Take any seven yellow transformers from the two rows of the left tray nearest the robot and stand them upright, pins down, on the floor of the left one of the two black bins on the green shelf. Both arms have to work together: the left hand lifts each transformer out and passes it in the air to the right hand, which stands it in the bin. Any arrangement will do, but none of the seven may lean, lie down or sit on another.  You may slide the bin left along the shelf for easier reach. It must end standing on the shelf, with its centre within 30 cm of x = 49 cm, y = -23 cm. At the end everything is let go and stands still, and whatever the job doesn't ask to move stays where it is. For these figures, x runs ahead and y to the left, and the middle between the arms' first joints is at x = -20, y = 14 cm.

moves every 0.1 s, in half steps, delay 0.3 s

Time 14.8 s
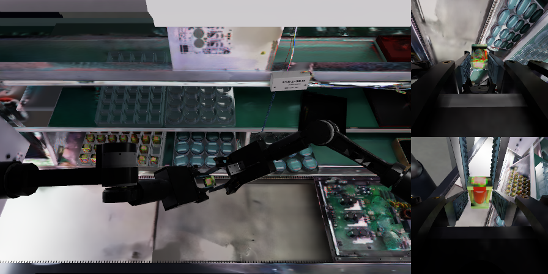C558 R502690331428570493466474590045 L502683328545580540466474590031

hold
hold
hold
L498500501500500500513
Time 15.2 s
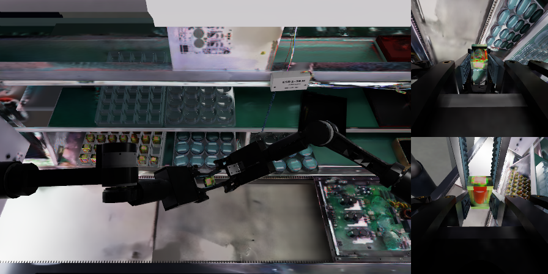C558 R502690331428570493466474590031 L502683328545580540466474590031

L498498501500500500513
R504496500 L497492497500500500510
R507492502 L493488494
R511488502 L491484493
R516484502 L488482492
R518482502 L487480490
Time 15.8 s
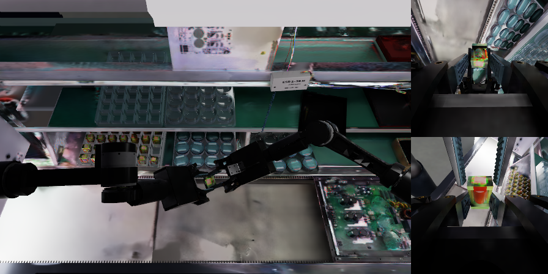C558 R503690331429570493466474590031 L502682328545580540466474590041

R518482502 L487478490
R511490502 L492488495
R503496501 L496498501
hold
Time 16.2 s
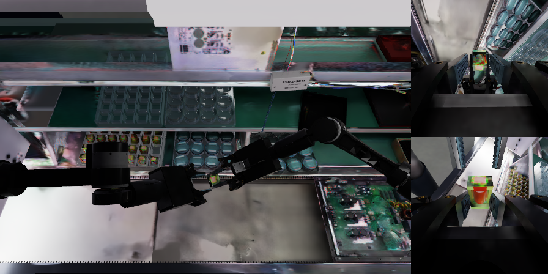C558 R506687331429570493466474590031 L500678325545580540466474590041

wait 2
R503502507498504501500
R512506530497514499500
R525512559495526498500
R539516586493538498500
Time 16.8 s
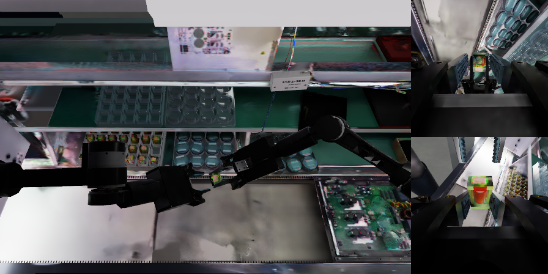C558 R507686332428570494466474591031 L499677325545580540466474590041

R556518607491548499500
R574520624492554501500
R592520634493560503500
R611520637493566503500
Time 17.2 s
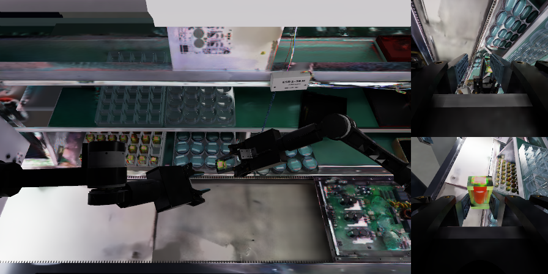C558 R513688346429570507489479597031 L499677325545580540466474590041

R625516636494568507500
R639512631495566510500
R649510620495566510500
R653504606498562511500
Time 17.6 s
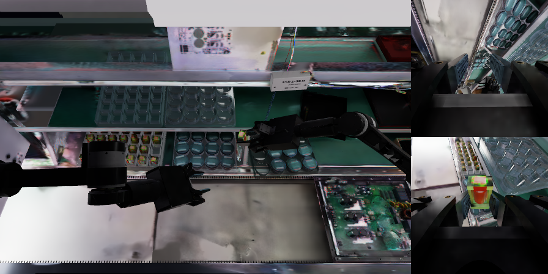C558 R535692376437569535536486592031 L499677325545580540466474590041

R649498592502556512500
R640494574502550512500
R626494559504542511500
R605492543505534509500
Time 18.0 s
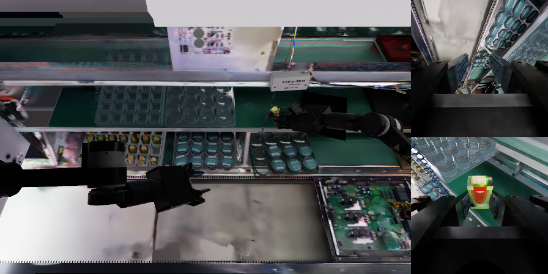C558 R567693401455566560577494564031 L499677325545580540466474590041

R577494528502526506500
R545496517501514504500
R516498507
hold
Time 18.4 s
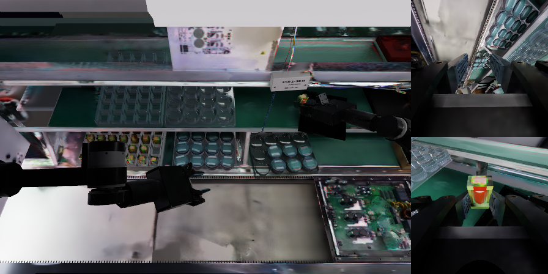C558 R592692413470561573593500538031 L499677325545580540466474590041

hold
hold
hold
L499502513499494498500
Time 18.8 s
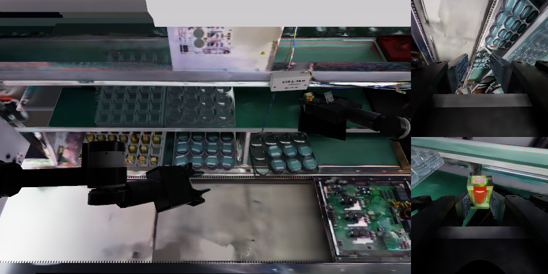C558 R595691414472560575594501534031 L499677325545580540466474590041

L490510553493480492500
L475524602487462488500
L451546639480444486500
L422576659477432485500
L387608664477424490500
L356636650476422492500
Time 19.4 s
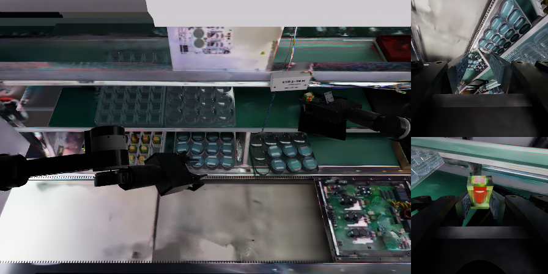C558 R595691414472560575594501534031 L495681341541580544445483582041

L337652621477424496500
L330654587481430501500
L339640556485440506500
L369612527488456507500
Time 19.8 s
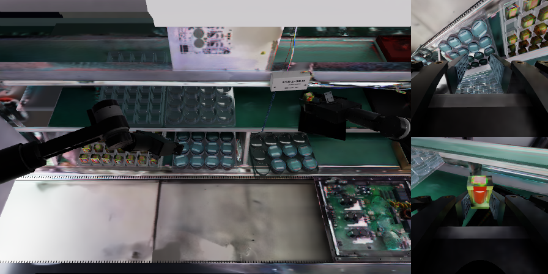C558 R595691414472560575594501534031 L468705375521585548408501539041

L418568510493474505500
L473524502498490501500
L496504501
hold
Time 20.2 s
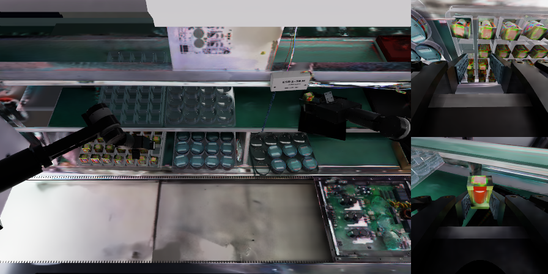C558 R595691414472560575594501534031 L437732386499591543400500499041

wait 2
R510500505 L500502500
R521498509 L501504502
R523498510 L501506502
R524500512 L501506502
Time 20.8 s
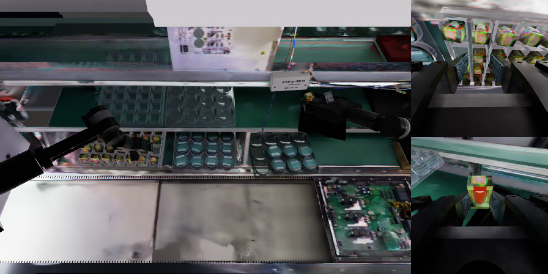C558 R596691414472560575594500534031 L435734385498591542400500497041

R522502513 L501506502
R520500514 L501506502
R520502514 L501508502
R520506514 L501508502
